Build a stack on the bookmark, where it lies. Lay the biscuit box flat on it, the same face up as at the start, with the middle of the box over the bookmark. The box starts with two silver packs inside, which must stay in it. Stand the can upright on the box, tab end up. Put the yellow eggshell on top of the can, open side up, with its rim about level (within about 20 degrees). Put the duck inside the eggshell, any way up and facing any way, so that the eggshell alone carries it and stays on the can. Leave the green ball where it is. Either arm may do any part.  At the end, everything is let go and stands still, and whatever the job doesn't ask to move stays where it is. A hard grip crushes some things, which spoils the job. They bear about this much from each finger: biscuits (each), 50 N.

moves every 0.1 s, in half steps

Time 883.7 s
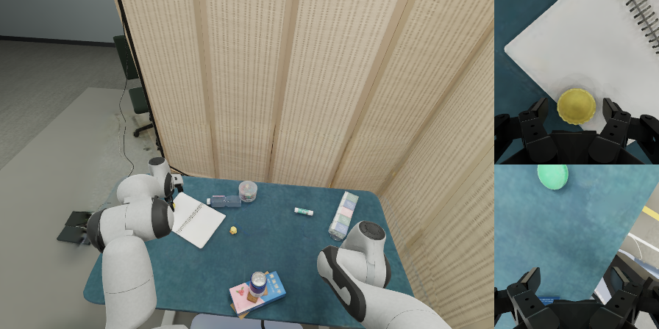C545 R591735337500600500537500407085e565618234 L408776441500600500538500408066e425653341

R496498496
R496500496
R496502494
R496504494
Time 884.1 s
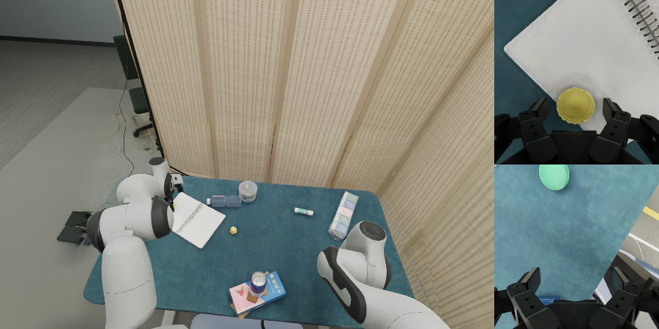C545 R591735337500600501537500407085e565618233 L408776441500600500538500408066e425652340

R498504496
hold
hold
L500500500500500500460
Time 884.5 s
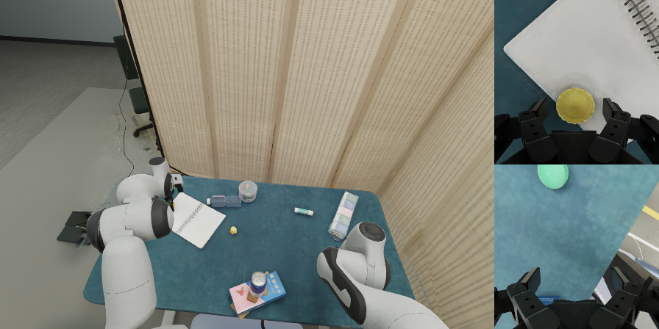C545 R591735336500600500537500407085e565619233 L408776441500600500538500408065e425652340

L500500502500500500460
L500500502500500500460
L500500502500500500460
L500504500500500500460
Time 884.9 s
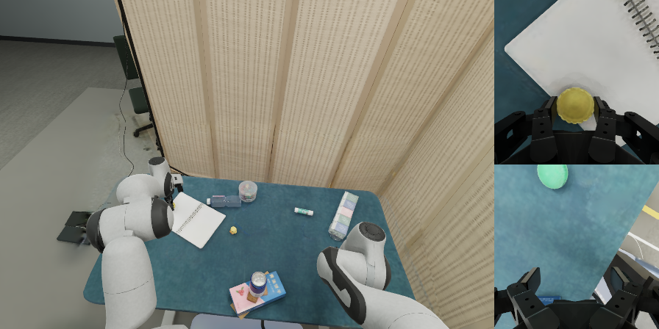C545 R591735336500600500536500407085e565619233 L408776441500600500538500408043e425652340

L500504500500500500460
L500504502500500500460
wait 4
L504474500
L508446495
L537422467
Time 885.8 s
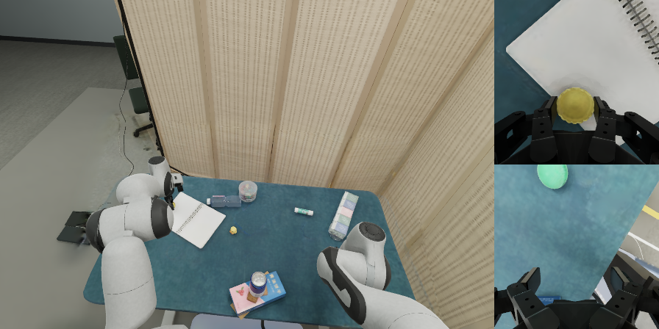C545 R591735336500600500536500407085e565619233 L408774441500600500538500408043e426650339

L565406436
L594410402
L612422376
L619434365
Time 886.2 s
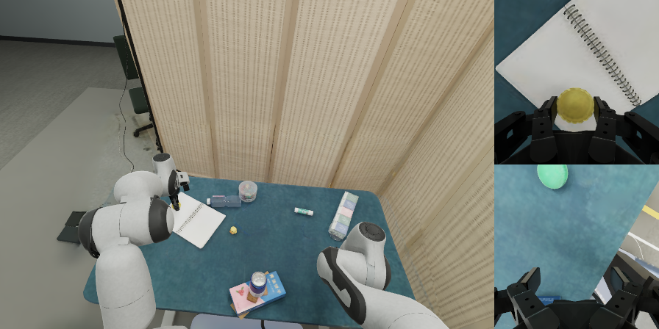C545 R591735336500600500536500407085e565619233 L419763433501600499536499407043e430640332

L619442365
L615446368504494502490
L611446370504494502490
L610446374504494504490
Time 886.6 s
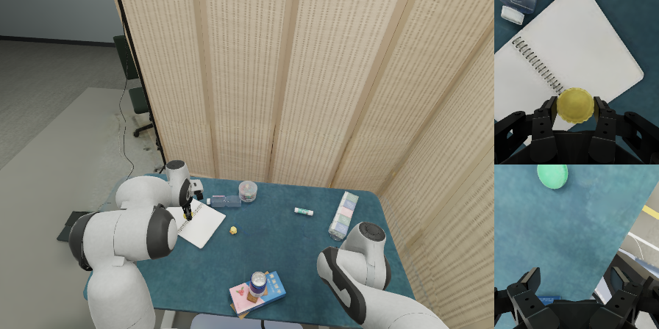C545 R591735336500600500536500407085e565619233 L440755412501600497537497407043e437626316

L608444376506496503490
L608444380506496503490
L608444380506496501490
L608444380506496501490
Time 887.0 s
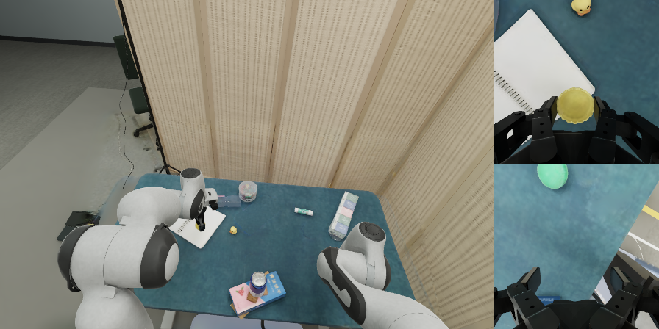C545 R591735336500600500536500407085e565619233 L457748395500600497536497407043e442618301

L608444380506496501490
L606444381506496501490
L606444381506494501490
L606444379504494502490
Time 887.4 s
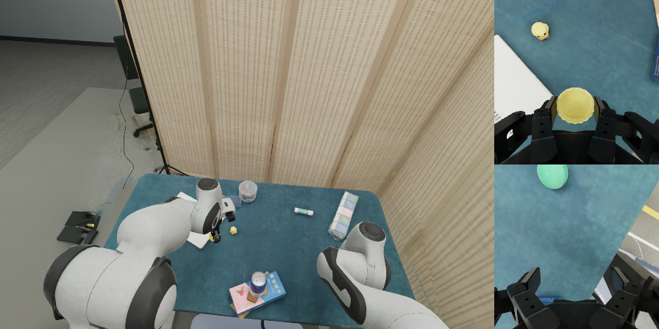C545 R591735336500600500536500407085e565619233 L475742378501600498537498407043e446614285

L604442379504496502490
L604442381504496502490
L604442383504496502490
L602442383506496501490
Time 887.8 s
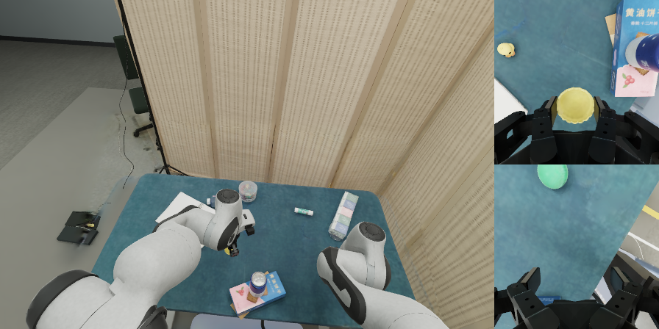C545 R591735336500600500536500407085e565619233 L493735361500600498537498407043e446613270

L603444385506496501490
L603446385506496501490
L603446387504494502490
L586480404504494500490
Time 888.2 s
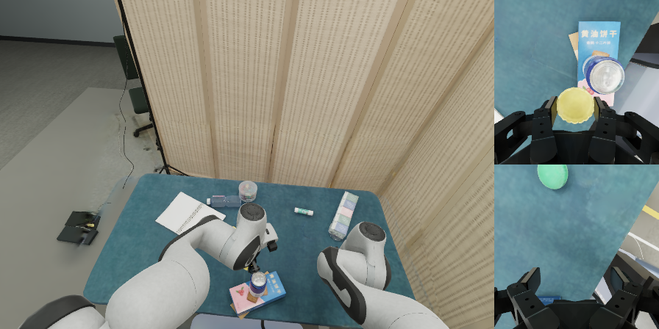C545 R591735336500600500536500407085e565619233 L510728343500600499537499407043e445614258

L570510424504496500490
L538532457
L517544483
L508542499502494498490
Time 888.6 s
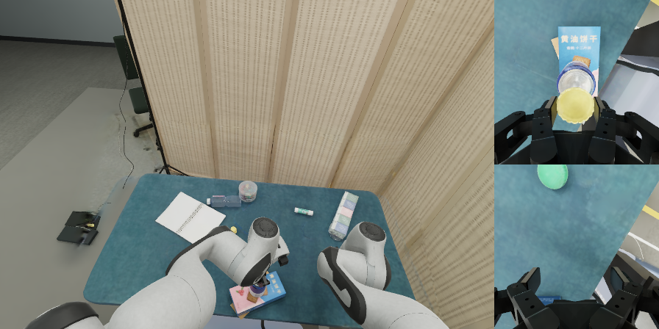C545 R591735336500600500536500407085e565619233 L515731335499600500536500407043e445614256

L508540505502494498490
L515530507502494498490
L517520507
L517512507
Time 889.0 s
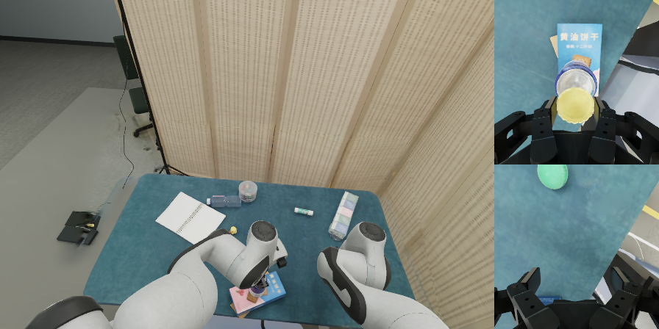C545 R591735336500600500536500407085e565619233 L515734335499600499537500407043e446614257

L515508509
L515506509
L515506509
L511506507
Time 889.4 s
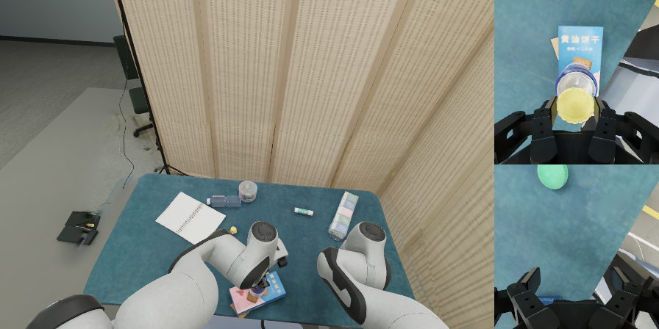C545 R591735336500600500536500407085e565619233 L516735335500600500538500408043e446614258

L508506505
L504502504
L502500504
L502496504
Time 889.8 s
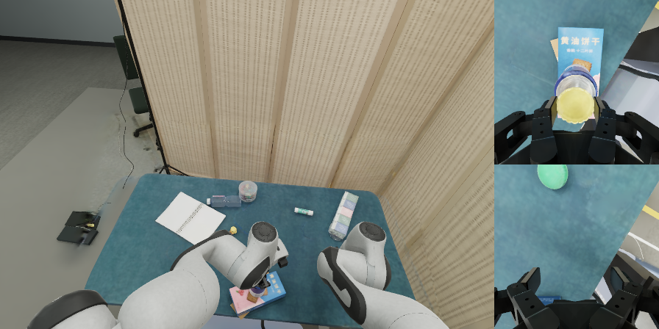C545 R591735336500600500536500407085e565619233 L516736335500600500539500408043e447614259

L502496504
L500496502
hold
hold
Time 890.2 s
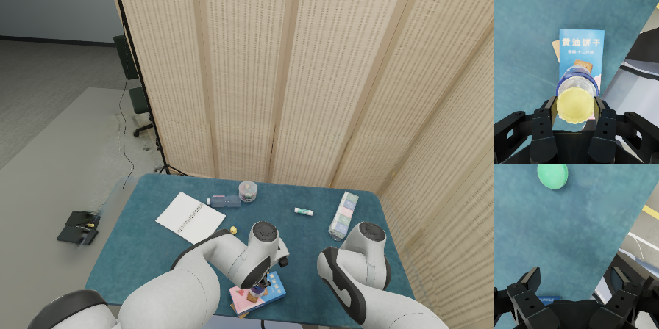C545 R591735336500600500536500407085e565619233 L517735336500600501539501408043e447614259

hold
hold
L500500498498500500540
L500500498498500500540
